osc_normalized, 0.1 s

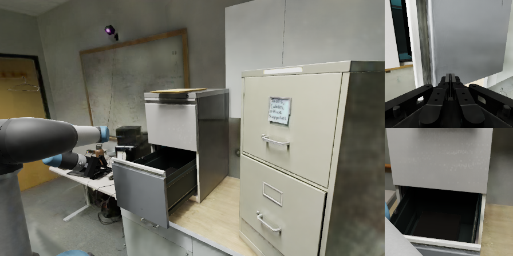R 373 342 310, 83 2 -55, -55 0 -83, 1. Camera -183 -561 739, 81 54 -23, 54 -84 -4

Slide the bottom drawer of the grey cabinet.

[0.037, -0.001, -0.010, 0.000, 0.000, 0.000, 1.00]
